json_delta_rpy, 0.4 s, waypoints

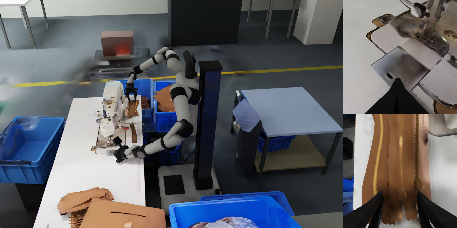R 410 -353 19, -5 59 -80, 99 -7 -12, 42. L 517 236 9, 64 -61 -47, -69 -73 -1, 0. Base. Camera 324 1641 1245, -9 -82 -56, -99 11 0

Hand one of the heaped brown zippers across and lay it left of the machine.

{"right": {"position": {"x": 2.9, "y": 1.6, "z": -9.6}, "rotation": {"roll": 0.0, "pitch": -0.2, "yaw": -0.1}}, "left": {"position": {"x": -2.4, "y": 17.2, "z": -2.7}, "rotation": {"roll": 0.6, "pitch": 1.0, "yaw": 0.4}}, "base": {"forward": 0.0, "left": 0.0, "turn_left": -0.3}}
